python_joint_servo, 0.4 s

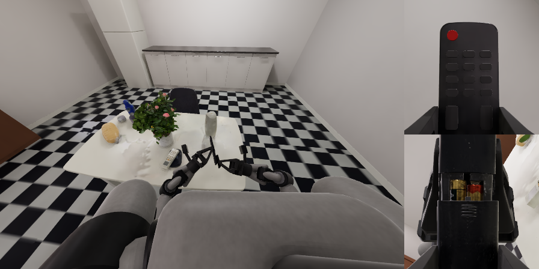R joints 36 32 7 -136 57 54 -54, 344 -22 167, 23 97 11, 51 -3 -86, 36. L joints 42 23 -1 -133 69 32 -42, 396 24 197, 59 -72 37, -50 4 86, 37. Torso joints 640. Base. Camera 63 59 637, 70 1 -71, 2 -100 0
right.servo_j([0.622, 0.562, 0.122, -2.366, 0.995, 0.934, -0.936])
right.gripper.move(0.036)
left.servo_j([0.731, 0.395, -0.013, -2.317, 1.209, 0.567, -0.736])
left.gripper.move(0.037)
torso.move(0.640)
base.move(0.000, 0.000, 0.000)

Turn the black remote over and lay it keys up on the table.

right.servo_j([0.618, 0.544, 0.088, -2.374, 0.981, 0.932, -0.906])
right.gripper.move(0.029)
left.servo_j([0.728, 0.393, -0.011, -2.316, 1.208, 0.565, -0.737])
left.gripper.move(0.000)
